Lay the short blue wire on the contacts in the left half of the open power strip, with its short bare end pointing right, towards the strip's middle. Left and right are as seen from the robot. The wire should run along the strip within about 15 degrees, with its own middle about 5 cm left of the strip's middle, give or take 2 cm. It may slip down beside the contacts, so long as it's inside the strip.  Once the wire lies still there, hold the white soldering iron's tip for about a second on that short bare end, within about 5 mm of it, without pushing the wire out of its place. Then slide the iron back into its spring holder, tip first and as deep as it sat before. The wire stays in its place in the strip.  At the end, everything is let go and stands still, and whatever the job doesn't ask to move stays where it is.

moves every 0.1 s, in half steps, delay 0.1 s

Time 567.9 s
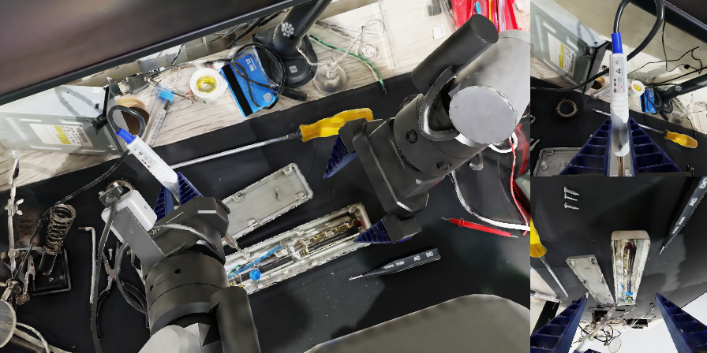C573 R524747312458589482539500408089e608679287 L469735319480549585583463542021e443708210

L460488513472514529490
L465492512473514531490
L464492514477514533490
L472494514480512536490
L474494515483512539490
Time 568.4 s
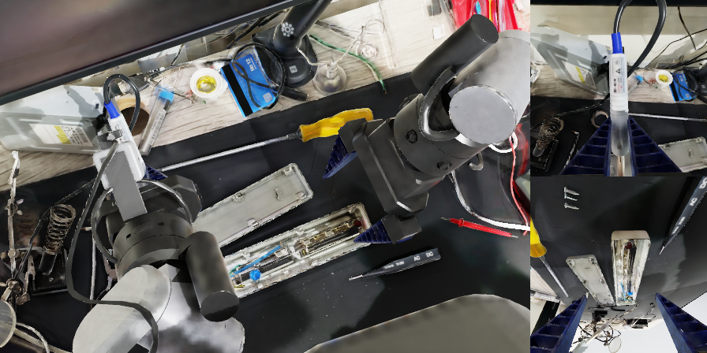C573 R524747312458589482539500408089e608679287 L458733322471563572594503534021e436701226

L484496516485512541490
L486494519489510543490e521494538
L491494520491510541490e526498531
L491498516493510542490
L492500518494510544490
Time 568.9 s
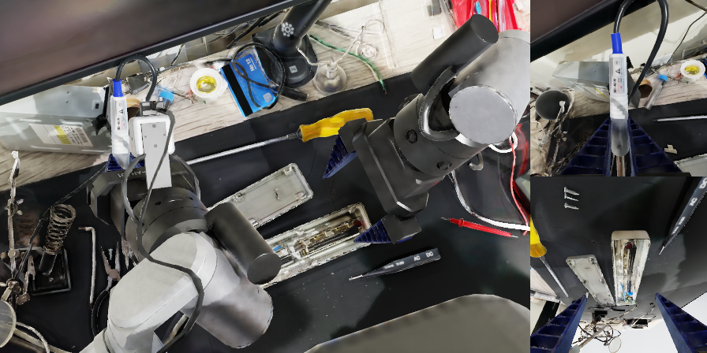C573 R524747312458589482539500408089e608679287 L454732326454555570587543523021e439699236

L492504518494510544490
L490508518495510542490
L489510515495510542490e523508505
L502496526494514532490e518506504
L513486533495518517490
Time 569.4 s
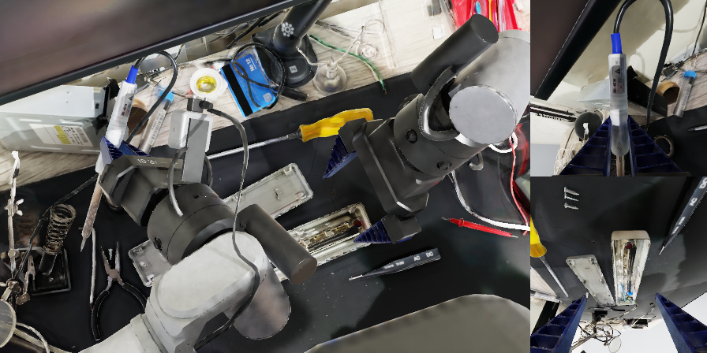C573 R524747312458589482539500408089e608679287 L451732331444540573568572514021e443697241

L513476538499518510490
L510480535501514509490
L509490526505514506490
L503496518506514502490
L496506505507508498490
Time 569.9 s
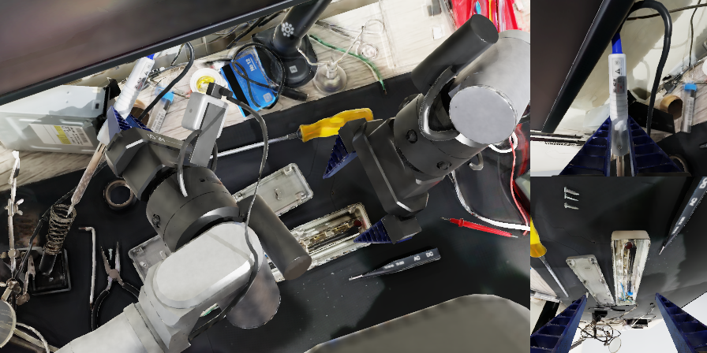C573 R524747312458589482539500408089e608679287 L453728340452534581562578505021e441696242

L494510498508504494490e492512479
L488516484507502492490
L481516473509500490490
L475518465511496491490
L470522461514494490490
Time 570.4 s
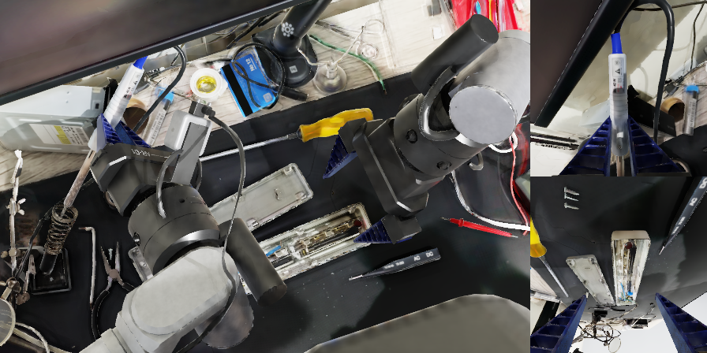C573 R524747312458589482539500408089e608679287 L449731335454529584567573512021e436697235

L466528462511492491490
L462534461506490494490
L465534466503488497490
L466534468501488498490
L476526478500492500490
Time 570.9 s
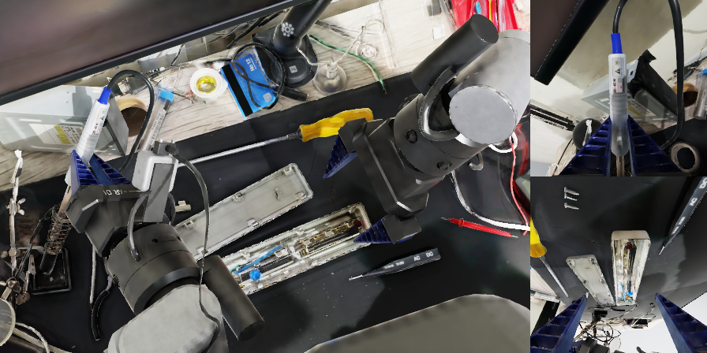C573 R524747312458589482539500408089e608679287 L441737327449525582569568522021e434700227

L482520484500494500490
L489514488
L492512491
L495508494
L497504497
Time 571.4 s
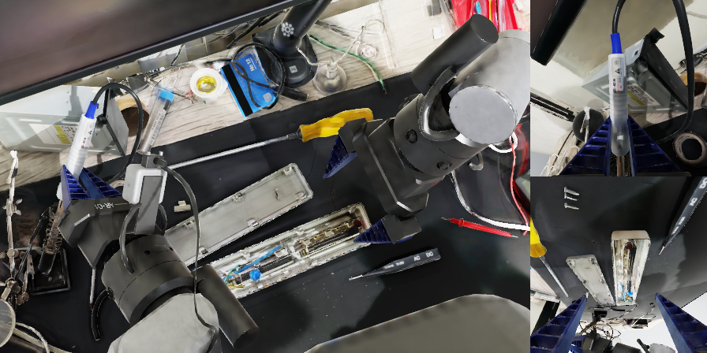C573 R524747312458589482539500408089e608679287 L437741325446525580569568525021e434701225

L499504497
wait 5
L501502498498498499524
L501502498498498499524
L515494480500500500519
L527486460
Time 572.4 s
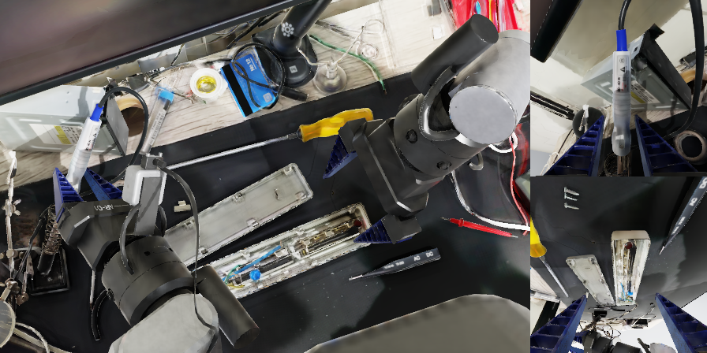C573 R524747312458589482539500408089e608679287 L438741323445525580568568526043e434701224

L539474449
L542462446
L538460453
L532462460e515516465
L517478478e515514473
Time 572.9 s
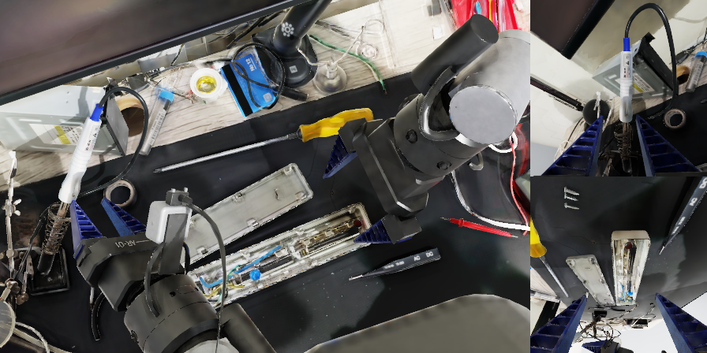C573 R524747312458589482539500408089e608679287 L446733311445525580568569525043e435703219

L506496494
L501496503
L502496501
L502496501
hold
hold
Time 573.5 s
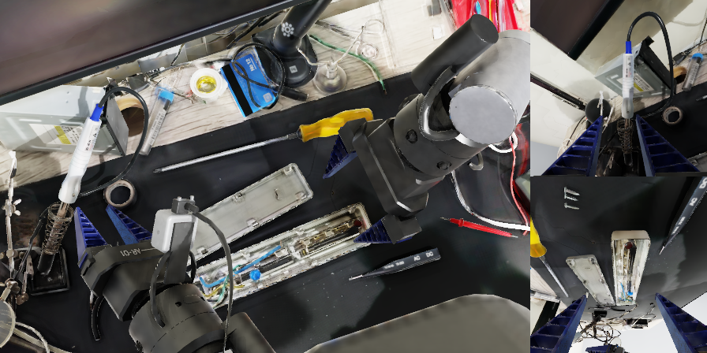C573 R524747312458589482539500408089e608679287 L447732309446525580569568525043e436704216

hold
hold
hold
hold
hold
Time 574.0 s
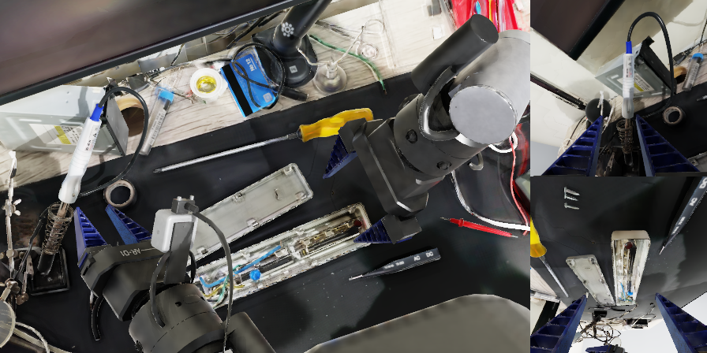C573 R524747312458589482539500408089e608679287 L447732309446525580569568525043e436704216

hold
hold
hold
hold
hold
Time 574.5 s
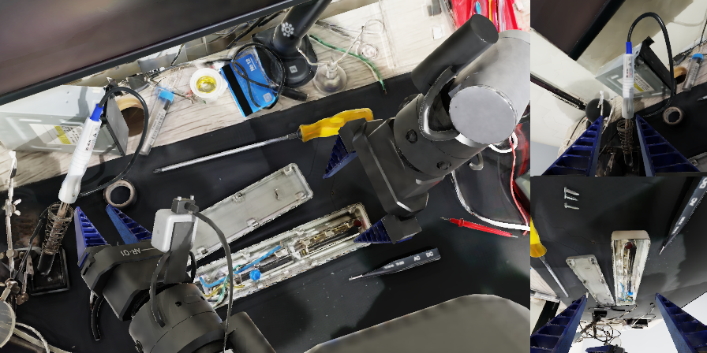C573 R524747312458589482539500408089e608679287 L447731309446525580569568525043e436704216

hold
hold
hold
hold
hold
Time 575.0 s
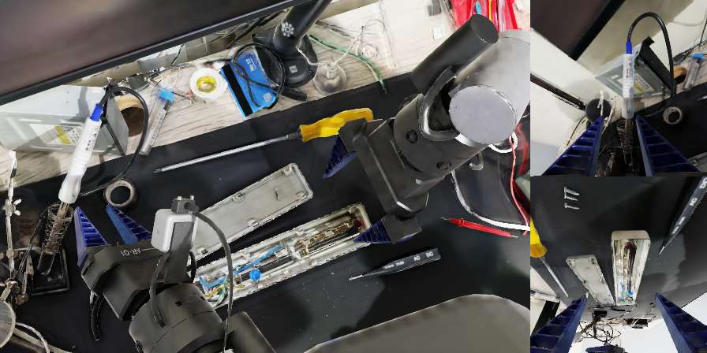C573 R524747312458589482539500408089e608679287 L447731309446525580569568525043e436704216

done
